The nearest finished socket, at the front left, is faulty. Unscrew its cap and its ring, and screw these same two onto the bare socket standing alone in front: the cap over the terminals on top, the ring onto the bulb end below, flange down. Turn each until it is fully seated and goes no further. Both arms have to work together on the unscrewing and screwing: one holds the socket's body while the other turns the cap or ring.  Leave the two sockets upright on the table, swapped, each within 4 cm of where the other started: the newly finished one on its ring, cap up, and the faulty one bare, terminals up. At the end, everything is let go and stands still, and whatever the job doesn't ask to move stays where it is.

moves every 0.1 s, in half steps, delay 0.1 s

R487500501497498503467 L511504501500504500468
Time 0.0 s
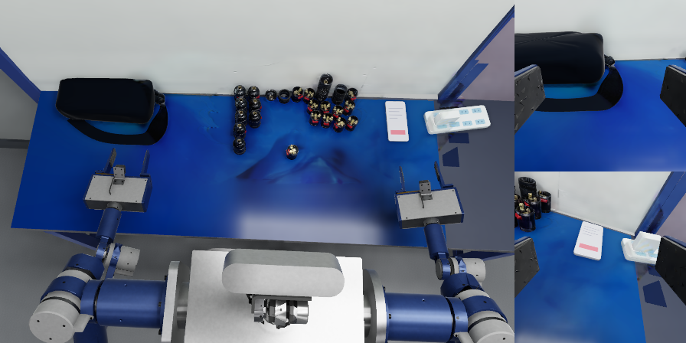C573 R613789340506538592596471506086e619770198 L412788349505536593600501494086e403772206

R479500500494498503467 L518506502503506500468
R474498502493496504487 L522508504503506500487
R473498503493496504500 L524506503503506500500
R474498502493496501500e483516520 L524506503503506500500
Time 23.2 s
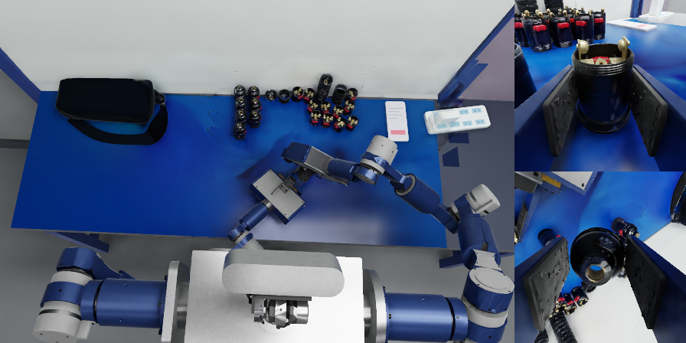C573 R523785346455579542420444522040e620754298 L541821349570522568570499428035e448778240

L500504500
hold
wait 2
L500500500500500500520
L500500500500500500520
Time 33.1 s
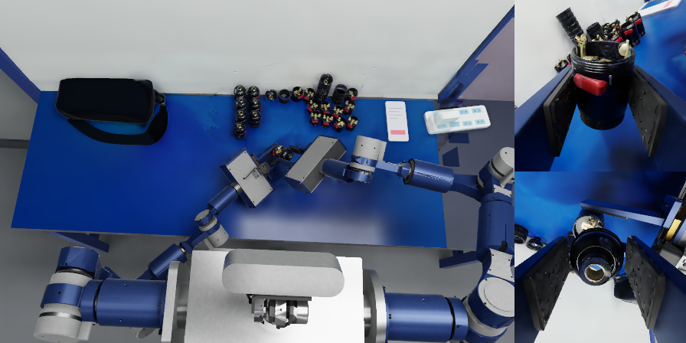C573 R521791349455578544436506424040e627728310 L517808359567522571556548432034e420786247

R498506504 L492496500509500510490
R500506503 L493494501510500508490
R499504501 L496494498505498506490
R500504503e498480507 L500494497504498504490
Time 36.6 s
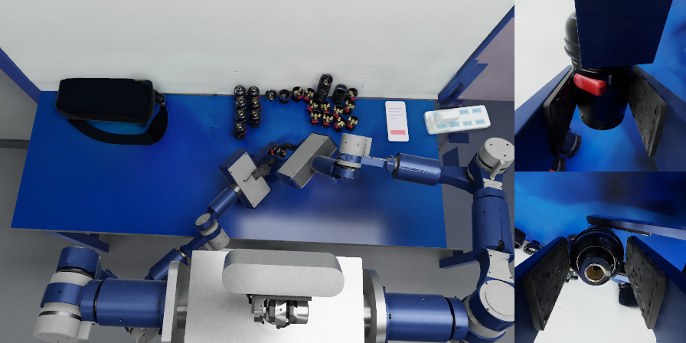C573 R517797354458579545434507425040e620724313 L515803358563521574550562440034e421785244

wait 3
R500502500481536520500
R500502500460574542500
R500502500454586550500
R500502500455586549500
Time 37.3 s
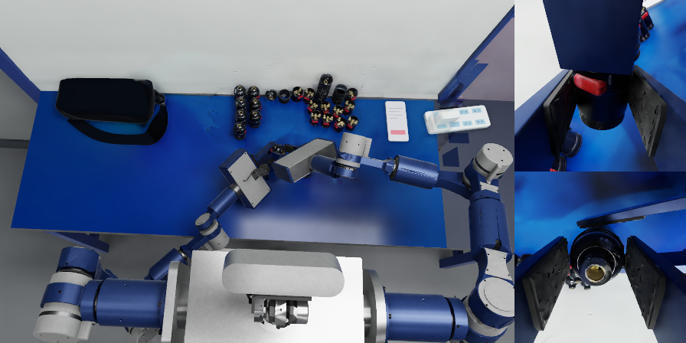C573 R516797354458579544413479455040e620730311 L515803359563521575550562440034e421785244

R499502501455584549500
R499502501455584549500e488574465
R500502500455584549500e484576461
R500502500452586549500
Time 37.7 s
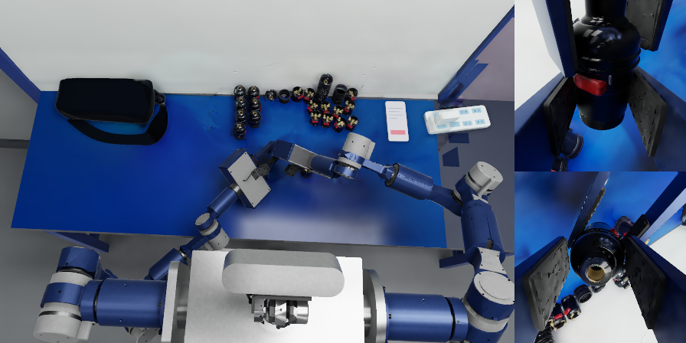C573 R516797354457579545422443525040e619744305 L515802359563521575550562440034e421785244

R501502499452586549500
R500502497455584549500
R499502499455584549500
R500502500454586547500e454564450
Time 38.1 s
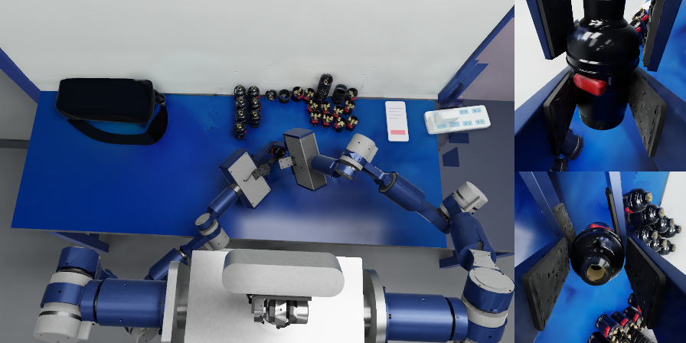C573 R516797354457579544480444580040e613757297 L515802358564521574550563440034e421785244

R500502500454586547500e445562445
R500500500454588550500
R499502499454588550500
R499502499454586550500
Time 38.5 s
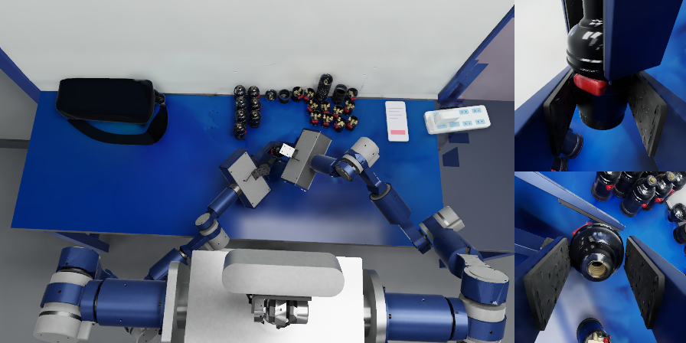C573 R516797354458579544550480584039e603769286 L515803359563521575550563440034e421785244

R499500499452588551500
R499500499454586550500
R497500500474550528516
R499500501493512507516e478504485
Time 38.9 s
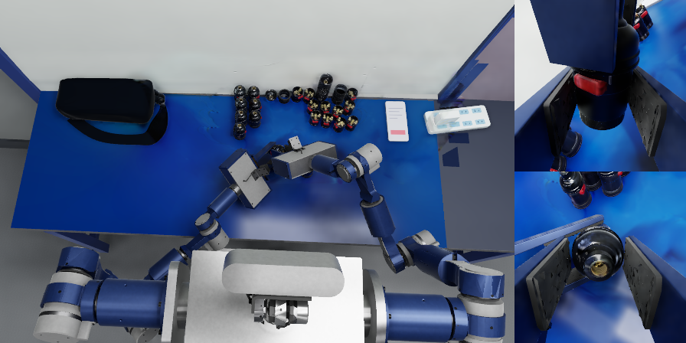C573 R516797354457579544588526539042e590775276 L515803358563522574550563440034e421785244

R500500500500500500507
hold
hold
hold
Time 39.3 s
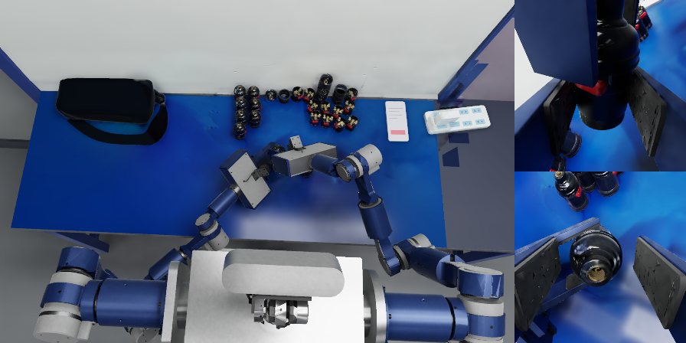C573 R516797355458579545589528536053e587776274 L515803358563521574550563440034e421786244

R505490493
R509480489
R509482489
R510482491
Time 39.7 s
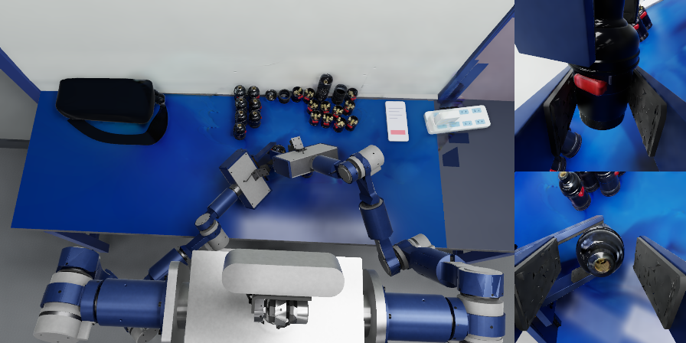C573 R517795353457579544589528536053e587776274 L515803358563521574550563440034e421786244

R512480489
R510482491
R504492496
hold
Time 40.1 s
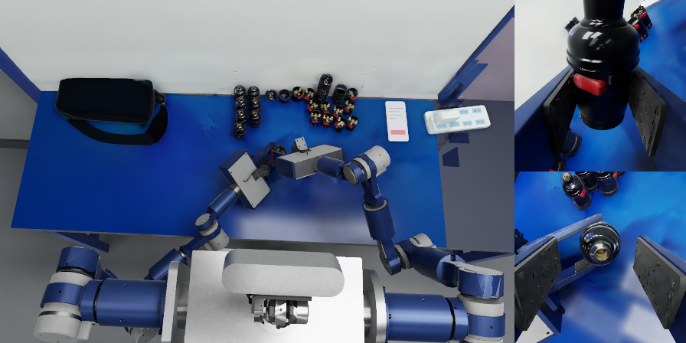C573 R519791351457579544589528536053e588776275 L515803358563521574550563440034e421786244

hold
hold
R511496501494500505500 L497506506497500497490
R521492502490502509500 L494514511495498494490
R525490507488502511500 L492516512495496491490
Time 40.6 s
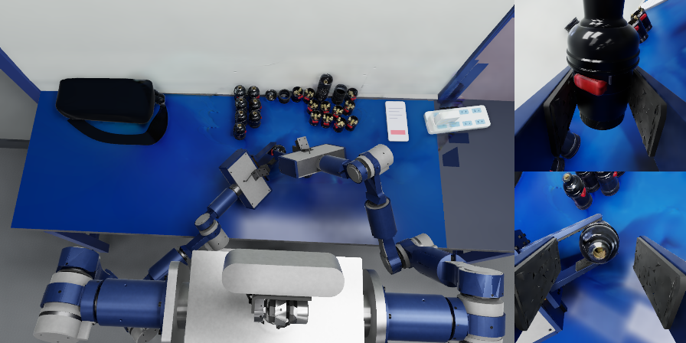C573 R520791351455579542588532535053e589775276 L515804359564521574551561439034e421785244

R525490507489502512500 L492516512493496490490
R527490506489502512500 L497512511491496490490
R525490504488500511500 L498508510489496488490
R525490504488500511500 L498508510489496485490
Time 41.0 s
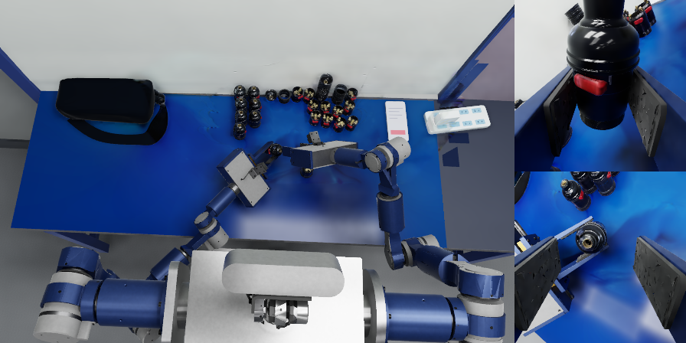C573 R525788352449578537586542531053e591775277 L513808361563522575556554437034e424785243

R527490506489502512500 L499508511489496485490
R514494504484502518500 L499510514485494481490
R503498500478502520500 L499512517480492475490
R499498499476504521500 L499514520479490473490
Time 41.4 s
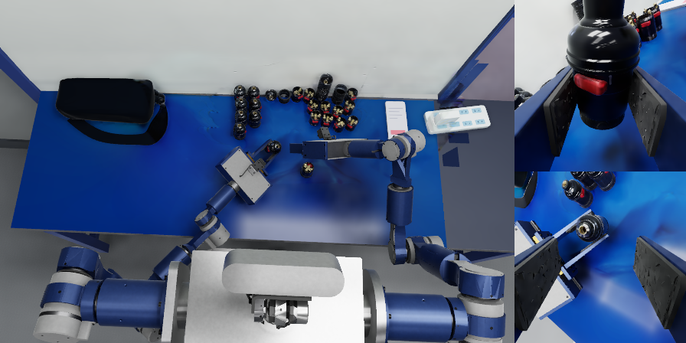C573 R530787353441576528581554524053e593774280 L513810363563521575565539435034e427785244

R499498499478504523500 L499514520479490473490
R499500499478502523500 L502516520480492475490
R499500499481502520500 L502516520481492476490
R497498500487502515500 L501512516487494482490
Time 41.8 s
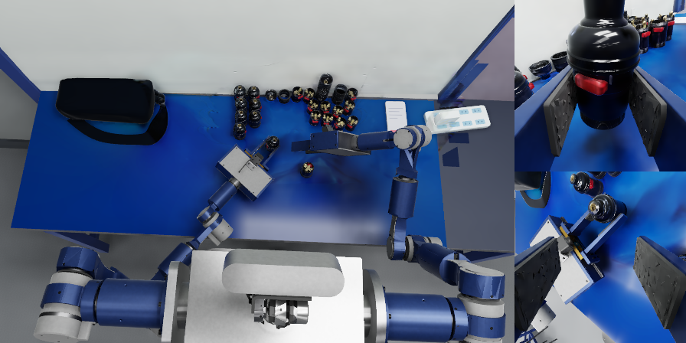C573 R530787353430569518571569512053e592773281 L513813367561521576575515435034e431784246

R500500500494502505500 L504510513493496490490
L506512513496498493490
L506512513496498493490
L505512512495498494490
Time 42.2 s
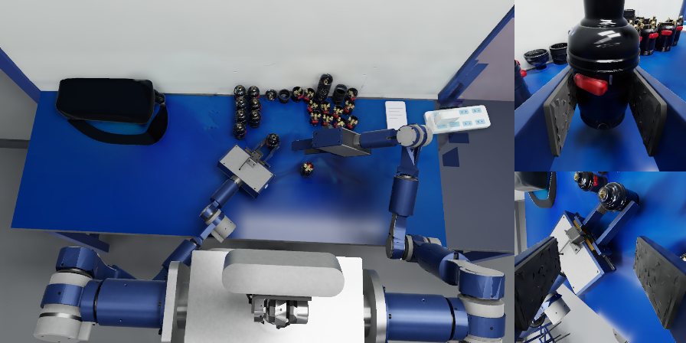C573 R530787353427567515568573509053e591773281 L514816370561520577577506437034e434783248

L505510512495498494490
L504508510496498496490
L504506507
L505506506
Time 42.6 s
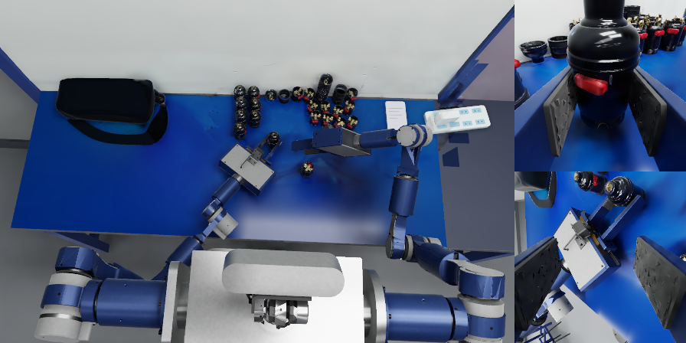C573 R530787353427567515568573509053e591773281 L515819372561521577578501438034e437782250

L504504507
L504504507
L505504506
L505504506
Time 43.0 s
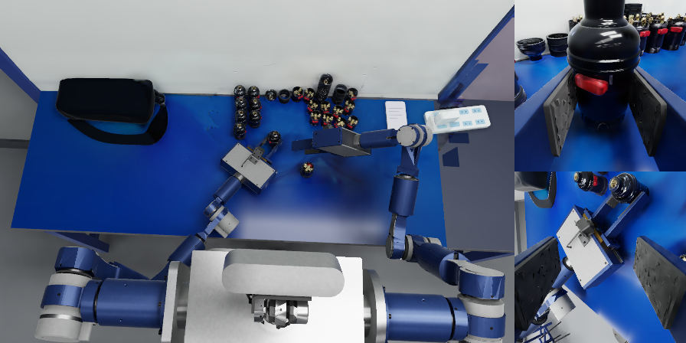C573 R530787353427567515568572509053e591773281 L515820373560521577579500438034e438782252

L505504506
L504504507
L504504507
L503504506
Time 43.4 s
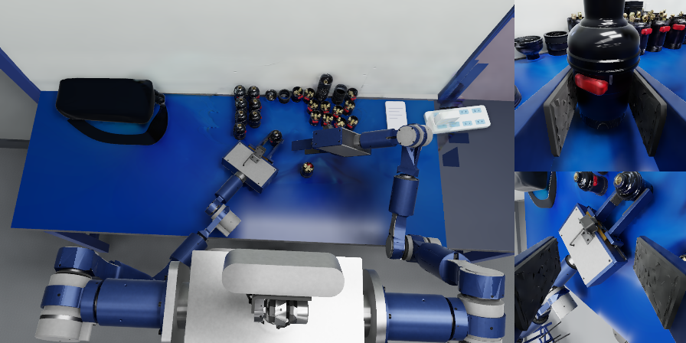C573 R530787353427567515568572509053e591773281 L516821375560521577579500438034e440781253

L504502504
L503504503
L501506501
L500508500
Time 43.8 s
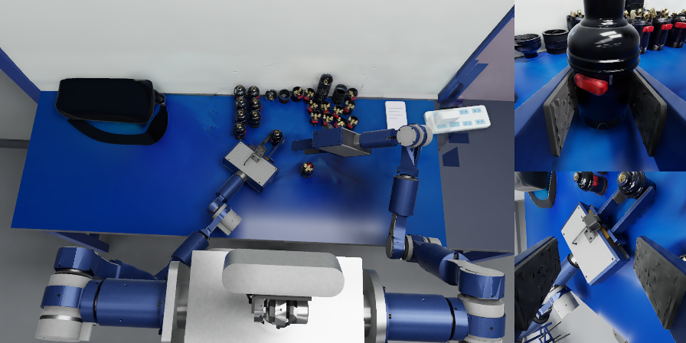C573 R530787353427567515568572509053e591773281 L517822375561521577579500438034e441781254

L500504500
hold
hold
hold
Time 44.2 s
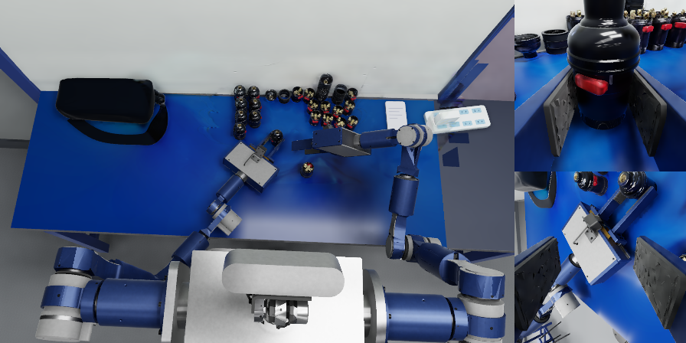C573 R530787353427567515568572509053e591773281 L517822375561520577578500438034e441781254

hold
L500500500499500499521
L500500500499500499521
L500500500500500500514
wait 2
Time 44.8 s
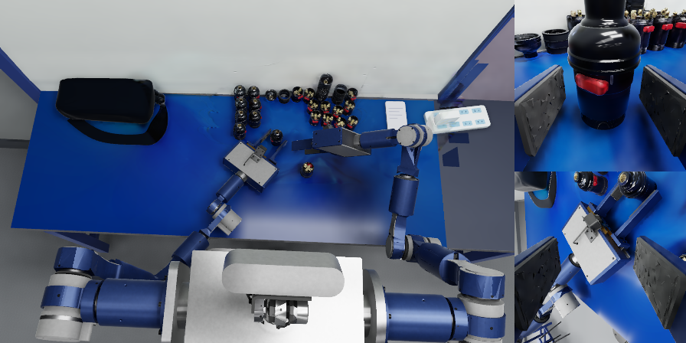C573 R530787353427567515568572509053e591773281 L517822375561520577579500438054e441781254

hold
L495498491
L487496482
L484496477
L483498475
L481496476
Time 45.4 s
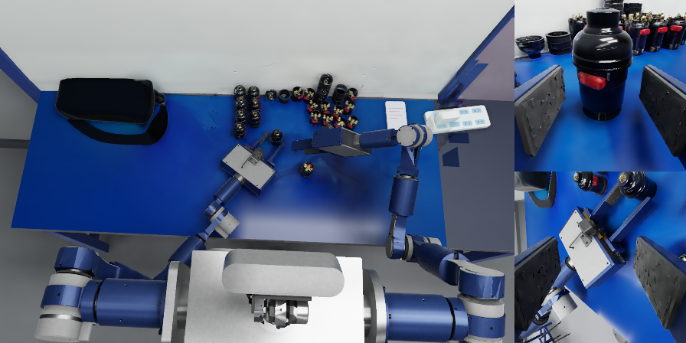C573 R530787353427567515568572509053e591773281 L515821372561520577579500438054e438782251

L490498474
L501498472500502500500
L506498471
L504496472500504500500
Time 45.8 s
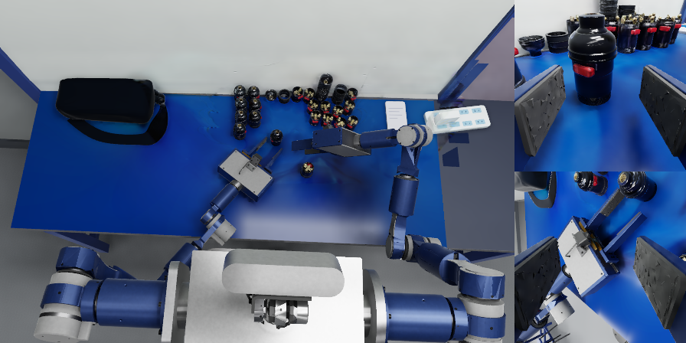C573 R530787353427567515568572509053e591773281 L514820367561520577578500438054e435783246

L503498470e484504479
L503498470
L504498478499502501500
L505498479
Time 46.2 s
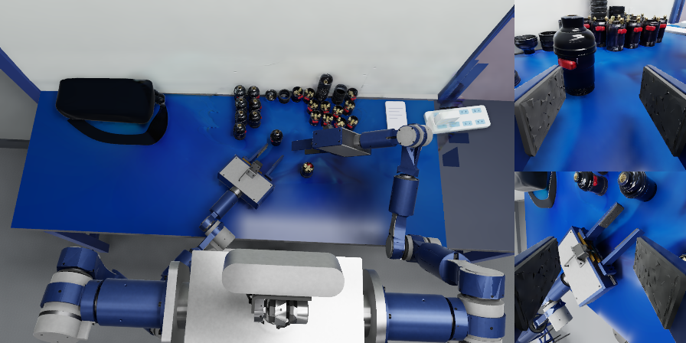C573 R530787353427567515568572509053e591773281 L514819361563520575577499436054e433783241

L508498476500502500500
L513500472499504499500
L513500472
L511496474499504501500
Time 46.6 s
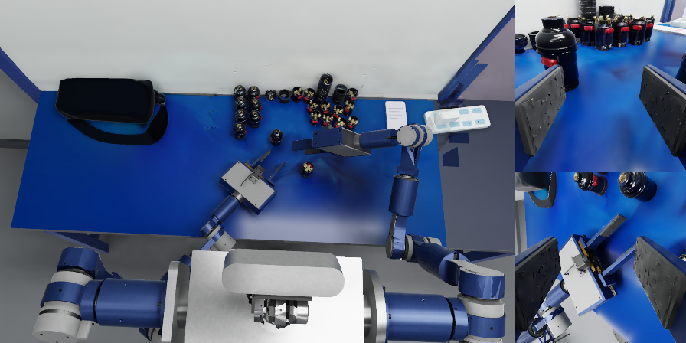C573 R530787353427567515568572509053e591773281 L516818356564520574576499435054e432783238

L511498474
L511498474
L507500481
L508500479500504500500
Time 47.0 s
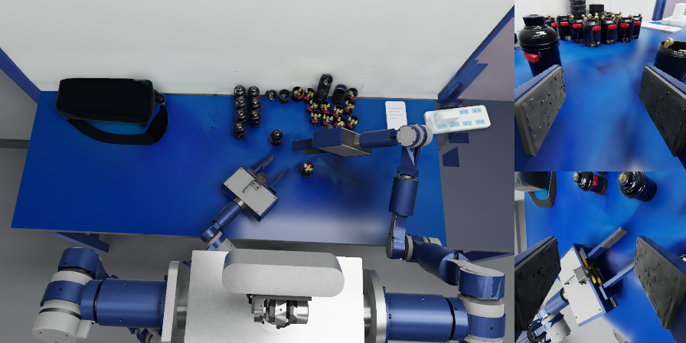C573 R530787353427567515568572509053e591773281 L518818351565522573575499433054e432783235

L511498476
L511498474
L511498474499502501500
L511498476
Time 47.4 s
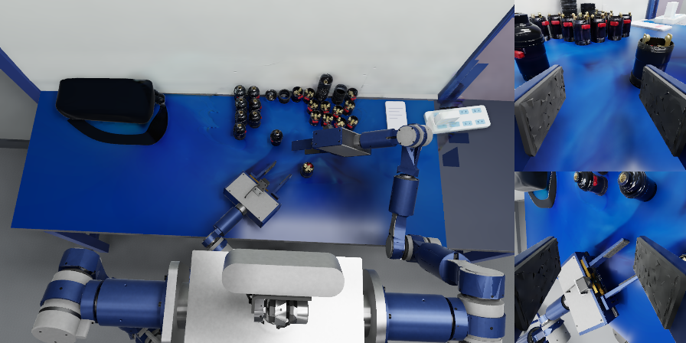C573 R530787353427567515568572509053e591773281 L521818346567522571573499432054e432782232

L508498479500504500500
L509498481
L508498482
L508500485
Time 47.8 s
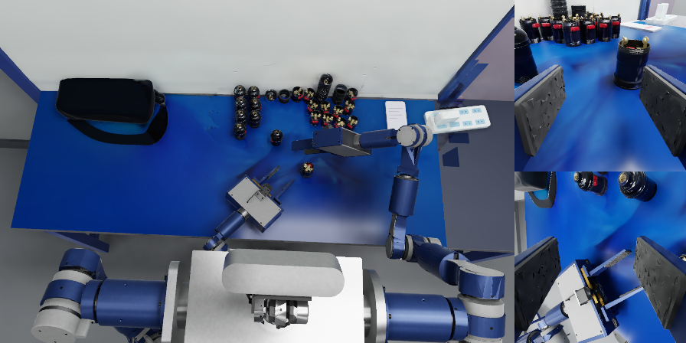C573 R530787353427567515568572509053e591773281 L522817342568522570572499430054e431782229

L503500492
L506500495500502500500e497502503
L510500496
L511500498
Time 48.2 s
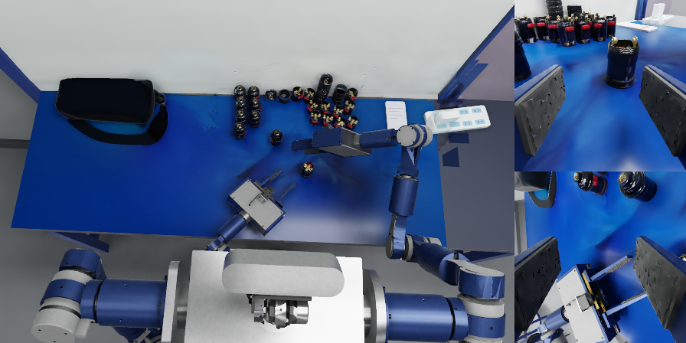C573 R530787353427567515568572509053e591773281 L524817340568522570571499430054e432781228

L511502498
L510502499499502501500
L509500498
L509498498
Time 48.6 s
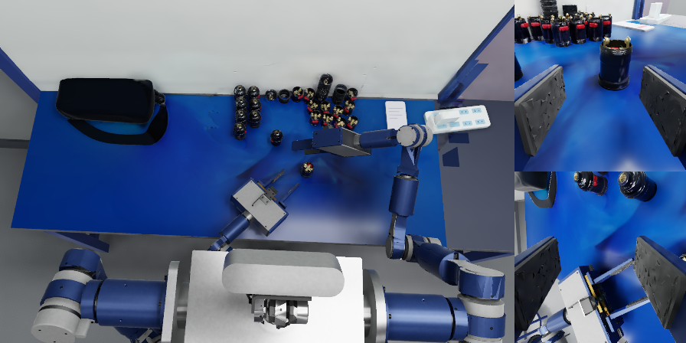C573 R530787353427567515568572509053e591773281 L526817339569522569571499429054e433781228

L509502498
L507502499
L507500499
L509500498
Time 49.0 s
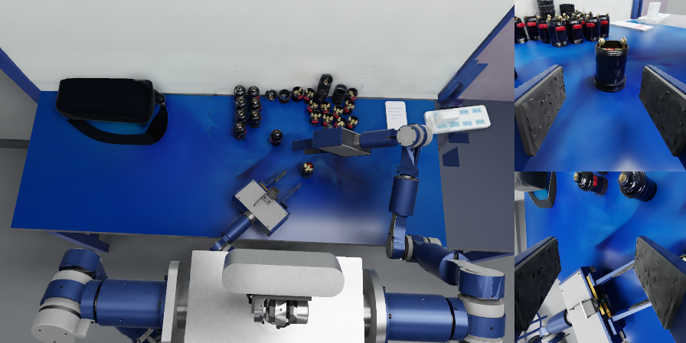C573 R530787353427567515568572509053e591773281 L528817339569523569571499429054e434781228

L509502498500502500500
L509502498
L509502498
L507500499
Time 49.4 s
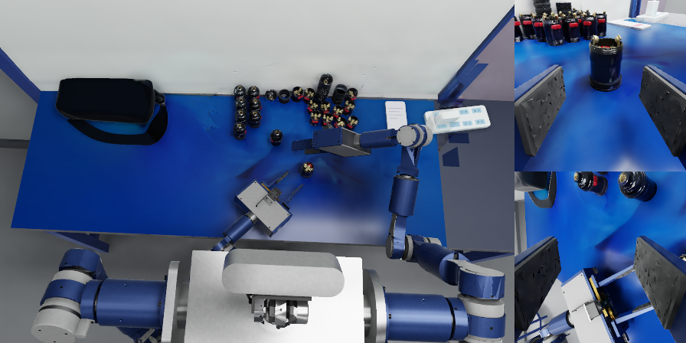C573 R530787353427567515568572509053e591773281 L529818339569523568570499429054e435781229

hold
hold
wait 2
L508502509
L518504516
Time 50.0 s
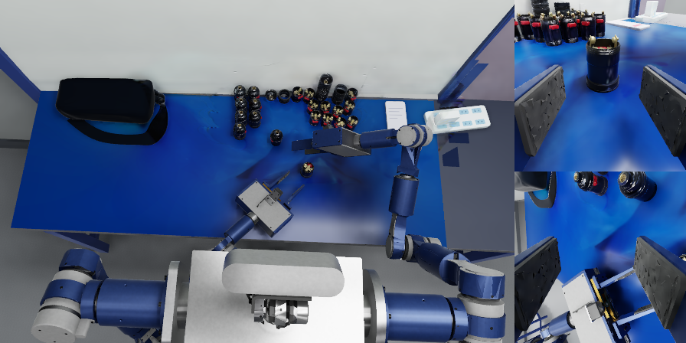C573 R530787353427567515568572509053e591773281 L530818339570523568570499429054e437780229

L517504519
L516504518
L516502515
L515502513
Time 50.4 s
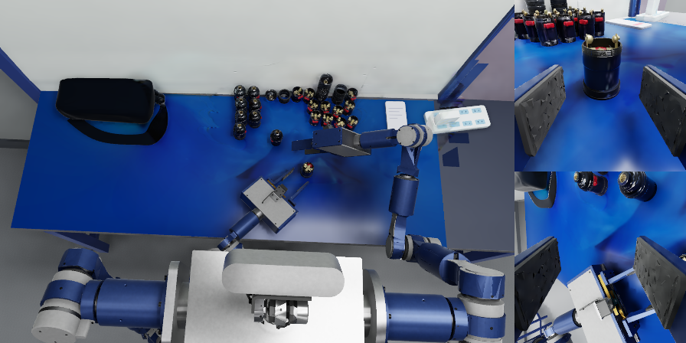C573 R530787353427567515568572509053e591773281 L534819342570523568570499429054e440780232

L509502510
L509502510
L509502510
L509502510
